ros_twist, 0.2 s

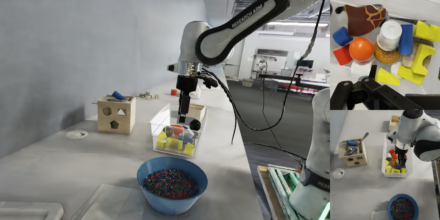R 471 -75 117, 5 1 -100, -24 97 0, 88. Camera 355 626 359, 24 -93 -29, -96 -27 8

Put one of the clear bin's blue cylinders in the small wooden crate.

twist: {linear: {x: -0.003, y: 0.014, z: -0.048}, angular: {x: -0.01, y: 0.03, z: 0.08}}
gripper: {position: 0.048}
